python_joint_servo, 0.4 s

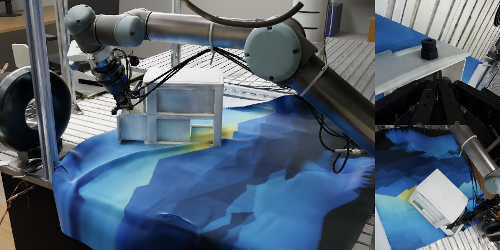R joints 9 -36 36 -88 -127 -12, 827 31 93, 7 -60 -80, 36 -73 58, 1. Camera 33 1107 564, 44 -82 -37, -88 -48 1
arm.servo_j([0.162, -0.621, 0.623, -1.538, -2.211, -0.202])
arm.gripper.move(0.001)

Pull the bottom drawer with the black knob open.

arm.servo_j([0.158, -0.625, 0.638, -1.554, -2.212, -0.205])
arm.gripper.move(0.000)
